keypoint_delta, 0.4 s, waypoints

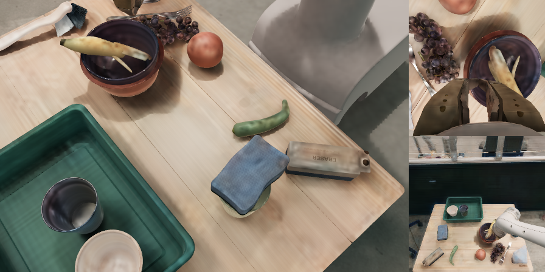R -137 472 509, -5 98 -20, -25 -21 -95, 22. Camera 597, 0 89 46, 100 0 0

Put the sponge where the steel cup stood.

R532492379493499515523504512
